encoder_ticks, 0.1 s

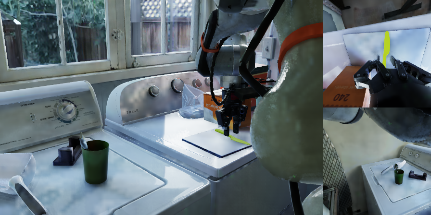R joints -36 39 -14 -93 10 130 -40, 460 -511 29, -4 -1 -100, 24 97 -1, 42. Camera -45 367 403, 67 -69 -28, -71 -70 0
1643,2495,1888,995,2161,3527,1592,42

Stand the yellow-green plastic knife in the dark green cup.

1633,2511,1899,1004,2182,3544,1587,42
